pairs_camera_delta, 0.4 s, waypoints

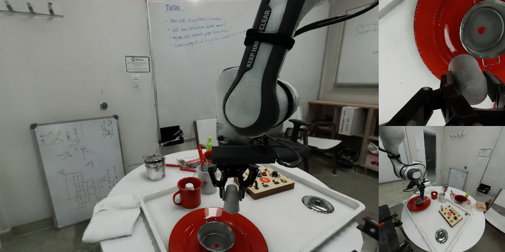R 119 196 513, 4 97 23, -100 2 9, 40. Camera 450, -4 -97 -25

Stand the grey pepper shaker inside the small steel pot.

position x=-35 y=+14 z=-26 rotation rx=+0.5 ry=-4.1 rz=-0.7 grip=-40
